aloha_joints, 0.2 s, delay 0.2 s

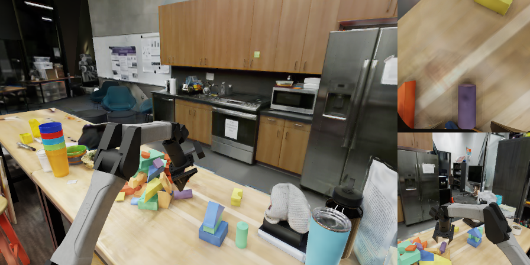R joints 4 135 123 -61 16 55, 508 26 76, 30 -26 -92, -79 -61 -9, 67. Camera -136 -382 556, 85 42 -33, 45 -89 1
[0.076, 2.355, 2.155, -1.070, 0.286, 0.965, 0.90]

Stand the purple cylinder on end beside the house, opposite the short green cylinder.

[0.076, 2.354, 2.151, -1.057, 0.292, 0.965, 0.91]
